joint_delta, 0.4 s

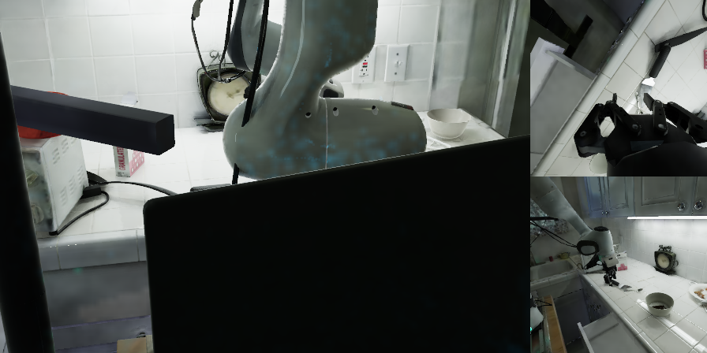R joints -13 3 5 -147 26 157 22, 479 -49 116, 17 16 -97, 77 59 23, 60. Camera -701 209 648, 89 -17 -43, -19 -98 0

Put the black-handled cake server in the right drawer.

R582573491580313481831501
